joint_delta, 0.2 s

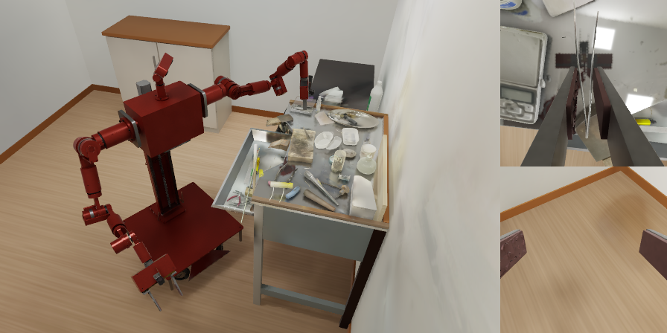R joints 112 -78 -84 -78 16 53 -10, 611 -405 -232, 75 0 -66, 0 -100 1, 94. L joints -86 -11 44 -105 -82 129 -45, 297 728 81, 9 8 -99, 65 -76 0, 12. Torso joints 560. Base. Head 47 37. Camera 1383 -651 1142, -56 50 -66, 66 75 0

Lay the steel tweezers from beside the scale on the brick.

L529521488500478473534488 B500500500 E500500
